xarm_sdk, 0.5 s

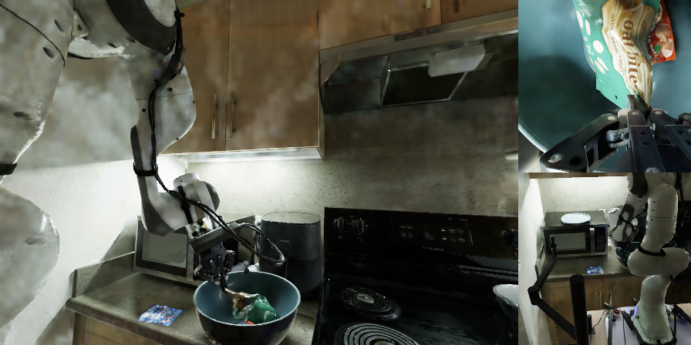R 514 23 129, 20 -30 -93, -75 57 -35, 4. Camera -44 -309 423, 92 37 7, 37 -93 2
arm.set_servo_cartesian([513.7, 22.9, 128.6, -159.7, -6.3, -129.5])
arm.set_gripper_position(43)

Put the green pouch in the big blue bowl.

arm.set_servo_cartesian([525.6, 20.7, 117.1, -158.2, -5.4, -130.7])
arm.set_gripper_position(0)
